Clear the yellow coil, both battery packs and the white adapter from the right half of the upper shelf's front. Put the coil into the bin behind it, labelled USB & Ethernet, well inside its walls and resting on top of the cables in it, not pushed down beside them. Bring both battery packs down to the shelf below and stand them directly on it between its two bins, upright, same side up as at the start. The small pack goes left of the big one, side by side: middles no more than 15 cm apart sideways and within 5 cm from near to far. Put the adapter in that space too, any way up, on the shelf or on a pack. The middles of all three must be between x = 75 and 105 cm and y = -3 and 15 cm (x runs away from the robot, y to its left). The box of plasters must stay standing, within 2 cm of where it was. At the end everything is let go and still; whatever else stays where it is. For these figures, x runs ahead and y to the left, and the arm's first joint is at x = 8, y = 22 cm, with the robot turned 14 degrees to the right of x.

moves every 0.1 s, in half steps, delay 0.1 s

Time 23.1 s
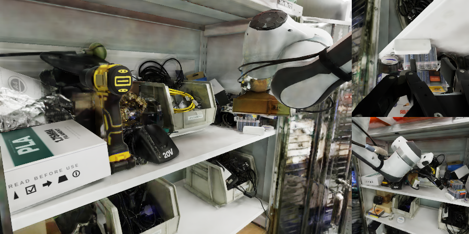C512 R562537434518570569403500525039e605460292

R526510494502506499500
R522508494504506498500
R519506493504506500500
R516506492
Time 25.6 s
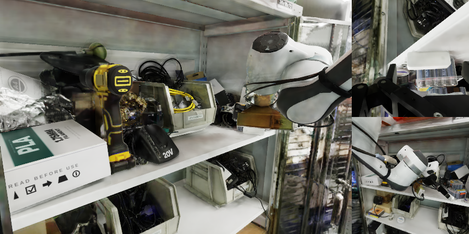C512 R568548439522570568404501530088e602463298

R499518545
R502518541
R501518539
R501518539
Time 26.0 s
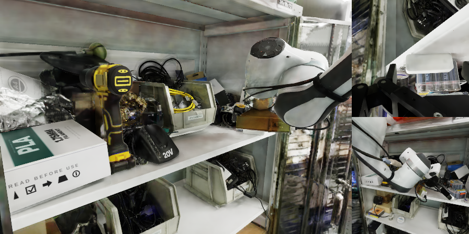C512 R568550442522570568404501530088e601464301

R500516538
R499514536
R497510530
R497508526
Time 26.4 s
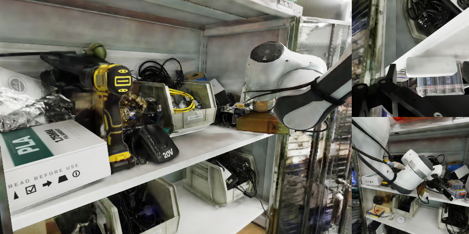C512 R569551444522570568404501530088e600465302

R496504524
R496504524
R495504522
R496506520
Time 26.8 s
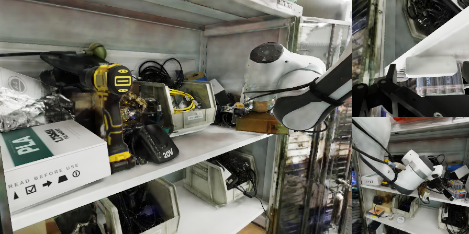C512 R569551445522570568404501530088e600466303

R495506513
R496504506
R496500502
R496498497
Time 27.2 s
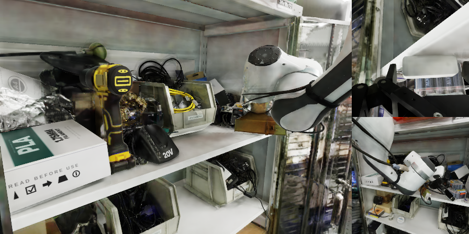C512 R569552447522569569404501530088e599467305

R498498496
R500498496
R502500495
R502500495
